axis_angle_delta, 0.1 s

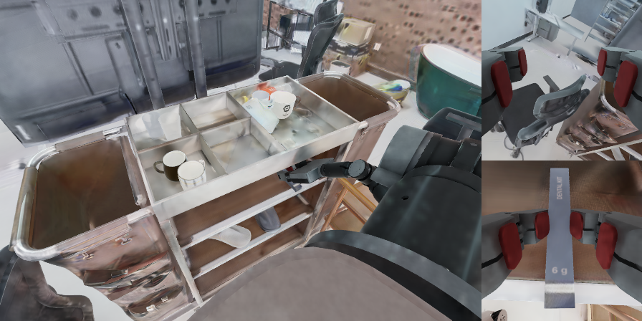R 419 -706 164, 68 -19 -71, -25 -97 2, 27. L 342 496 710, 94 0 -35, 12 -94 33, 106. Base. Head -45 45. Camera 57 -56 952, 50 -50 -71, -71 -71 1

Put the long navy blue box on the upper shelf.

right position: 0.2 0.1 -0.1; rotation: 0.68 -0.72 -0.12 0.5; gripper: 6.3
left position: 0.0 0.0 0.0; rotation: -0.05 -0.63 0.78 0.1
